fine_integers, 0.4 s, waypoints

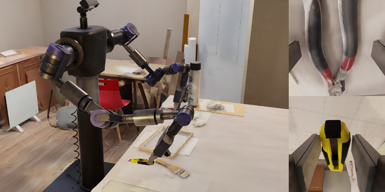R 522 -440 79, -52 -5 -85, 10 -99 0, 31. L 439 357 23, -21 2 -98, -10 -99 0, 72. Camera 943 -1674 876, -32 88 -34, 94 34 0
52172,-43962,7945,29940,1558,-8385,3065,43933,35663,2268,-31122,1576,3278,7221

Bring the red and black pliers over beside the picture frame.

51873,-43867,7651,29917,1631,-8415,2620,43823,35635,2120,-31141,1677,3323,6610
